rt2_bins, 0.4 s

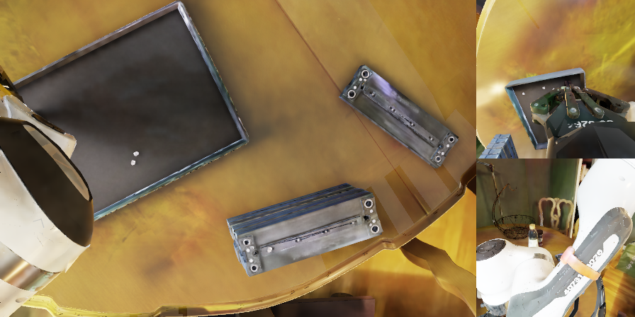R 566 380 20, 0 0 -100, 95 30 0, 4. Camera 583 223 681, -9 -15 -98, 2 -99 15

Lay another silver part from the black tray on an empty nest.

0 128 128 131 128 128 128 255
